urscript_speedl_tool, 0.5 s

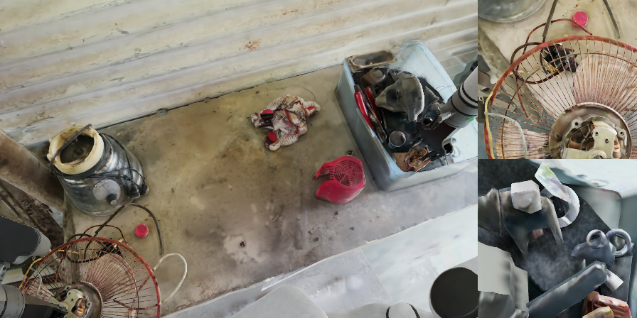R 414 717 367, 0 100 -1, 44 -1 -90, 35. L -310 656 29, 1 100 2, 94 0 -33, 8. Camera 864, 0 90 43, 100 0 0

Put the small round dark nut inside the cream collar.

speedl(in_tool([-0.140, -0.031, -0.148, 0.01, 0.01, -0.58]), a=5) # right
rq_move(142) # right
speedl(in_tool([0.000, 0.000, 0.000, 0.00, 0.00, 0.00]), a=5) # left
rq_move(255) # left
